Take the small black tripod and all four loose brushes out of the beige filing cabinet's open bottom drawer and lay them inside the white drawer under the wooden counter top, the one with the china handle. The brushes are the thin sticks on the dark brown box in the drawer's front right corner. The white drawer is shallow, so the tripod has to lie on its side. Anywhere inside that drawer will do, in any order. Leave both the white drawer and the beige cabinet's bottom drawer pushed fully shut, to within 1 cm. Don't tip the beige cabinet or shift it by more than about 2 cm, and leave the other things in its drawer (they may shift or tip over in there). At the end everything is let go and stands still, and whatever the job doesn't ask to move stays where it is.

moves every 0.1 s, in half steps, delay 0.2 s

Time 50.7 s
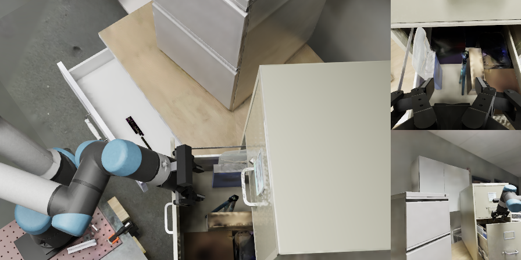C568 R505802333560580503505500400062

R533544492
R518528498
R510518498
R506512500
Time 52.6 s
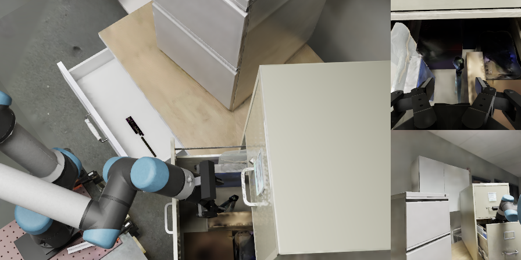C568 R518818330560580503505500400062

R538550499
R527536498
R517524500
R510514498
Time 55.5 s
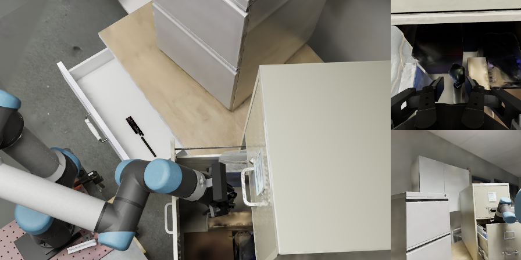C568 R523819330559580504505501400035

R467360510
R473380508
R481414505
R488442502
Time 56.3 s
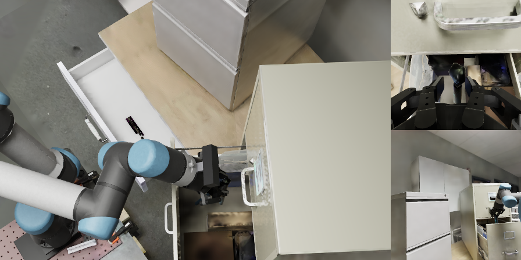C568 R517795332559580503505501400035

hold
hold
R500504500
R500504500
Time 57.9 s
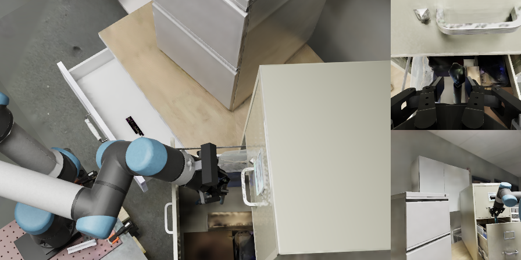C568 R517793332560580503505500400035

R494330513501502502490
R490304519501504504490
R466304547507508512490
R442312575512510521490
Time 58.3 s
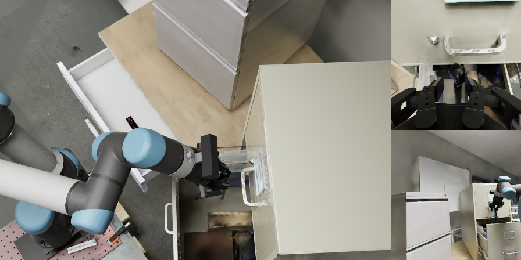C568 R517779333560580503505500400035

R410358610518516532490
R384402637521520539490
R366452656525522544490
R355486667526522546490
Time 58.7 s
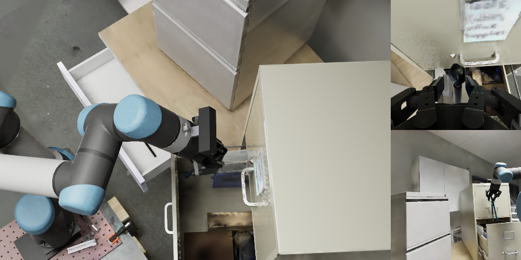C568 R511757341554584504500505400035

R350508671526522546490
R349520673525522544490
R347526674523522545490
R347530674523522545490
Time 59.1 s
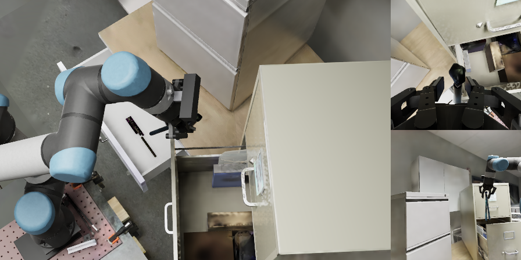C568 R495754361538592510489515402035

R347532674524524547490
R347536674526524546490
R349544673526524548490
R350552672526524548490
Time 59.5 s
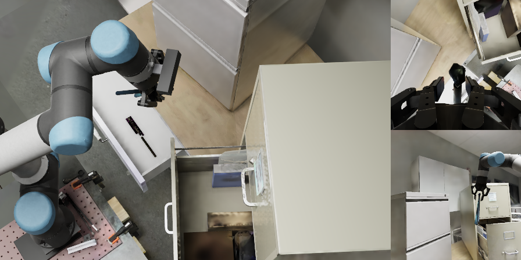C568 R477758382521596517477522405035

R354568669527524550490
R355578667528524552490
R359596661528526554490
R363610655531526555490
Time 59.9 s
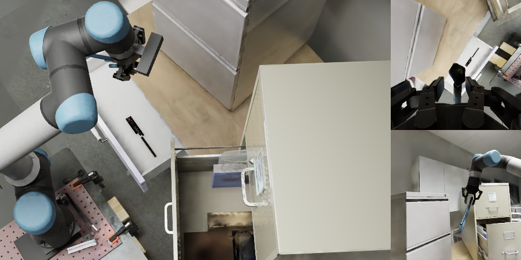C568 R457765405502596528461526412035

R372628645527524550490
R380642638526522546490
R393660625521520539490
R402672615519518534490
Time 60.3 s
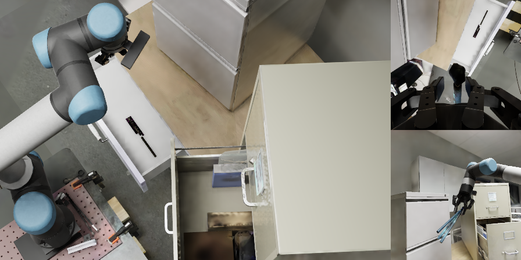C568 R443777422487591539448527419035

R414686602517516530490
R423696590517514528490
R435704577516512526490
R443710566515512524490
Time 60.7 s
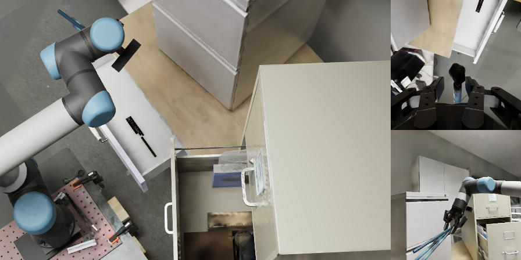C568 R432797436477585547438525426035

R452716554513512523490
R460720547513512523490
R466722540513510523490
R471724536513510523490
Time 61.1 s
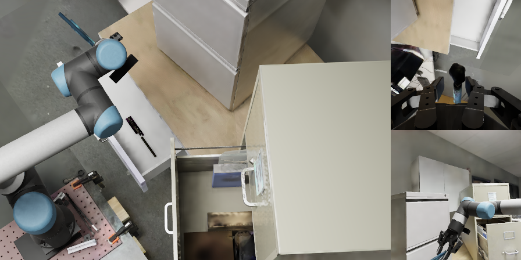C568 R425823445471579554432522430035

R474726533513510523490
R475726531513510523490
R476726528513510523490
R479726525513510523490
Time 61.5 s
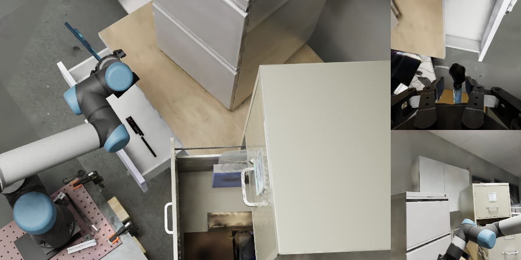C568 R422850450467573559427519435035

R481726524511510519490
R484728521511508517490
R490728519507506512490
R491728516505504509490
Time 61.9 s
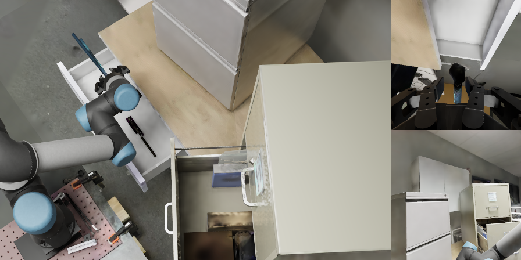C568 R420877453463567564423516439035

R495728515502502506490
R498726511
R500706511
R501686508
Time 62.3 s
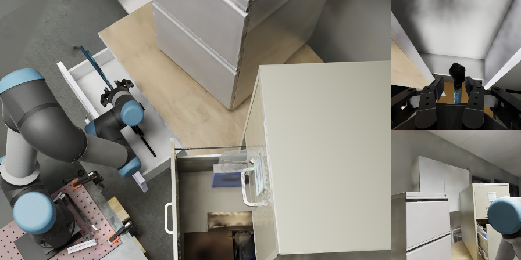C568 R420905456462564567421514441035

R502650506
R502620506
R501592504
R501574502
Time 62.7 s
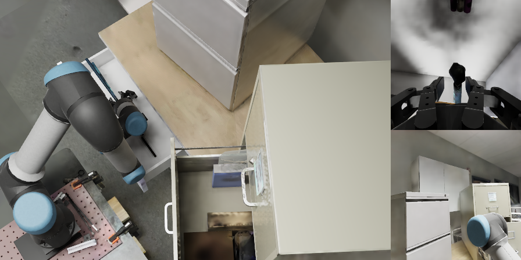C568 R420927456461564566421514441035

R499550503
R499532503
R499518503500500500522
R501510502500500500522
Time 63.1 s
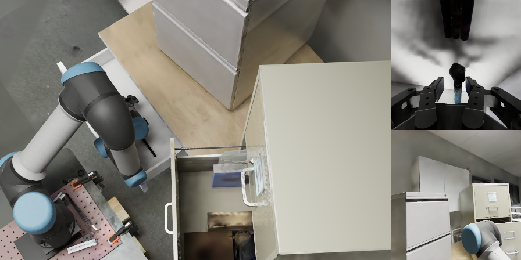C568 R420937457461564566421514441035

R501504502500500500522
R501502502500500500522
R501500502500500500517
hold
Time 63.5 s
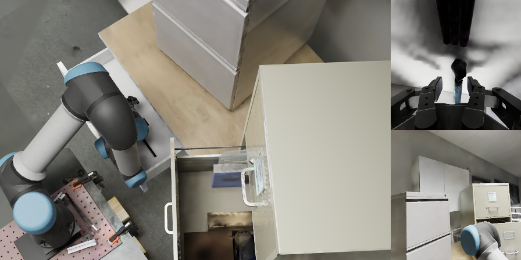C568 R420939457461564567421514441047

hold
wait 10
R508482486
R514466474
R518442463
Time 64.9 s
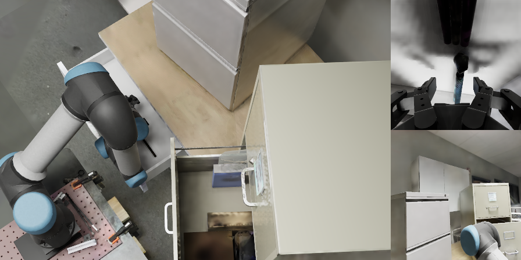C568 R420938457461564566421514441056

R523424458500504500500
R516396462499516503500
R507374472497530503500
R484350480493548505500
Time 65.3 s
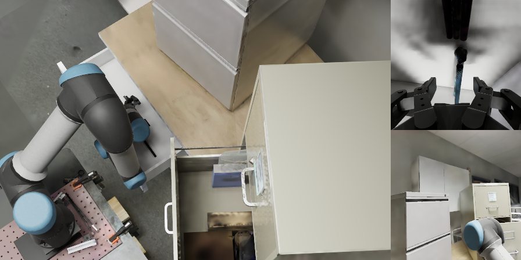C568 R422932453462564567420514441056

R461334487490562508500
R442352487488574509460
R429374488488582509460
R422406486489586510460
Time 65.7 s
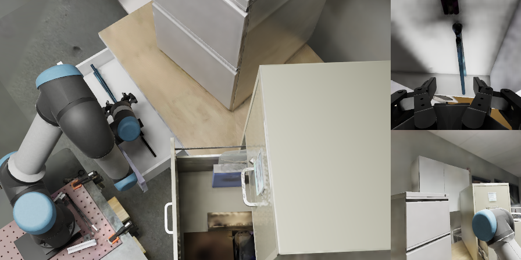C568 R421916451472565570411510455056

R420432485491588510490
R415452484491588510460
R412468481491588510474
R406482482491588510484
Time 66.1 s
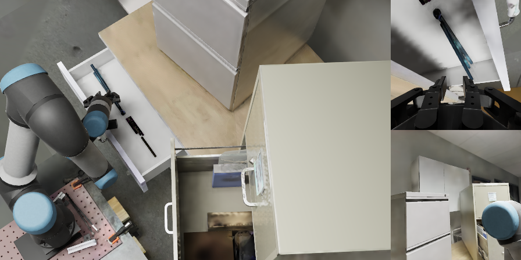C568 R412903449494569572401505488021

R402492478490588508484
R403504480490588508500
R405514480490588508500
R413524483490588508500
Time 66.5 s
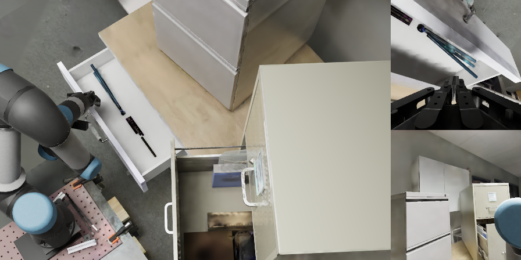C568 R400901447517574566403501524001

R418534486490588508500
R418574492493568505499
R414612498494546502499
R429644505498526501499
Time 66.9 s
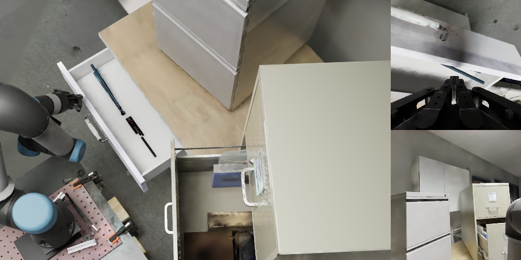C568 R390905445536578552418499557001

R444666510498512501499
R472656517
R493642522
R512612526
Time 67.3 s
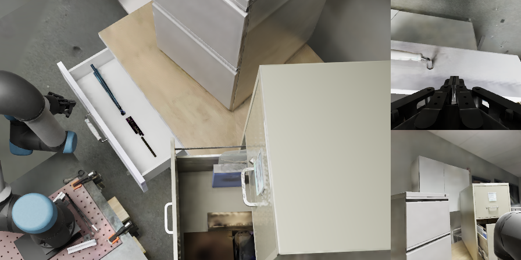C568 R381920445542579545427500569001

R523588528
R523558521
R518536515
R512522508
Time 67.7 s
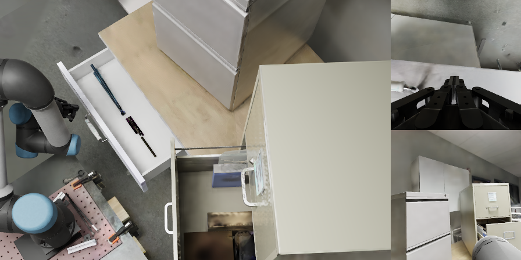C568 R381934448542579544428500569001

R506512504
R503508503
R503506501
hold
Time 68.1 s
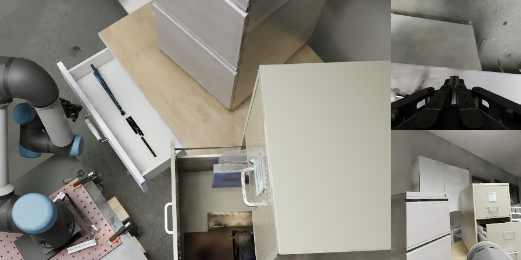C568 R383937449542579544428500569001

hold
hold
hold
hold
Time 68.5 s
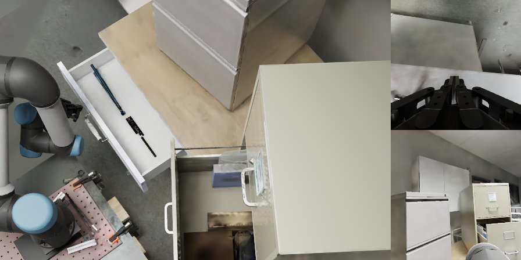C568 R383938449542579544428500569001

R508498505
R517498513
R526498518
R532498522
R544498533
R553498540
R571498553
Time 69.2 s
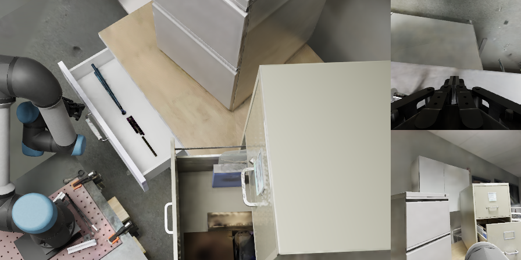C568 R385938451542579544428500569001

R585498562
R599498572
R608496579
R613496582
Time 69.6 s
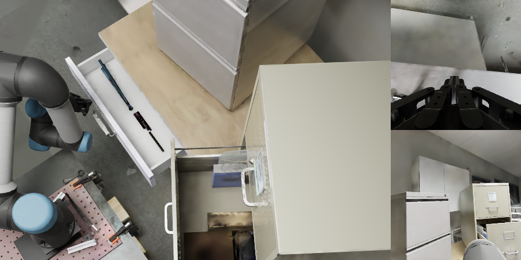C568 R393938457542579544428500569001

R617498585
R617498585
R617498587
R617498585
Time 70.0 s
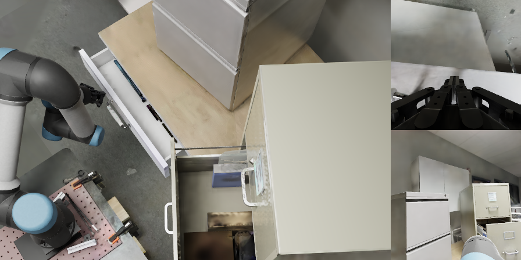C568 R406938466542579544428500569001

R613498582
R599498572
R587498564
R566498546
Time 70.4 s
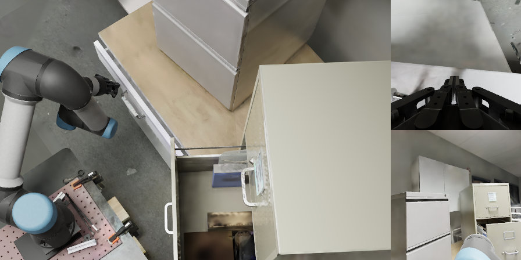C568 R420938476542579544428500569001

R549498533
R531498521
R517500513
R511500507
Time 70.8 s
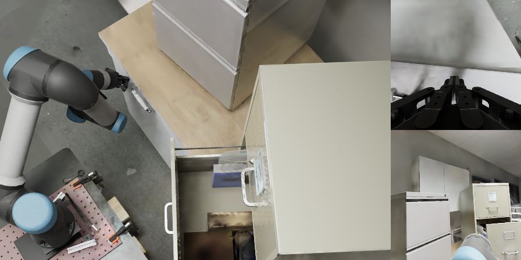C568 R428938482542579544428500569001

R500500500
hold
R499500498
R491498493
R491498493
R491500493
R494498496
R495498498
